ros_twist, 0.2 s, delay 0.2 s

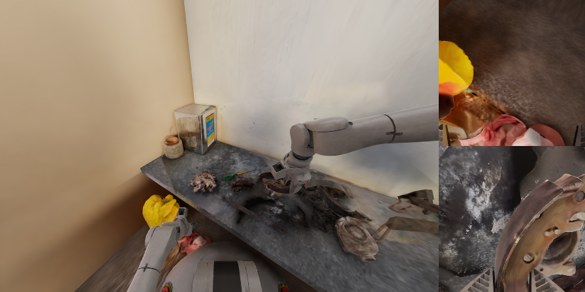R 434 -306 119, 18 -21 -96, 97 18 15, 33. L 435 217 -237, 50 -2 -87, -1 -100 2, 119. Base. Camera 43 24 605, 84 0 -54, 0 -100 0

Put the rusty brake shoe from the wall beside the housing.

right_twist: {linear: {x: -0.070, y: 0.044, z: -0.057}, angular: {x: 0.02, y: 0.04, z: -0.42}}
right_gripper: {position: 0.000}
left_twist: {linear: {x: 0.000, y: 0.000, z: 0.000}, angular: {x: 0.00, y: 0.00, z: 0.00}}
left_gripper: {position: 0.119}
cmd_vel: {linear: {x: 0.000, y: 0.000}, angular: {z: 0.00}}
